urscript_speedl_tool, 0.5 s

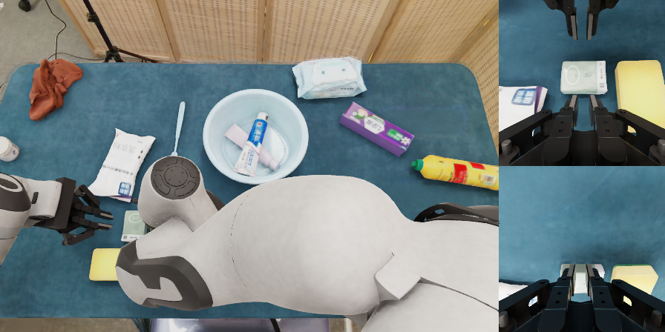R -213 757 163, -34 94 1, -1 0 -100, 14. L -329 757 163, 50 87 0, -2 1 -100, 15. Camera 826, 0 93 37, 100 0 0

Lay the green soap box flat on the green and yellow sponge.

speedl(in_tool([-0.002, -0.005, 0.035, 0.00, 0.00, 0.00]), a=5) # right
rq_move(213) # right
speedl(in_tool([-0.017, -0.003, 0.031, 0.00, 0.00, 0.00]), a=5) # left
rq_move(212) # left
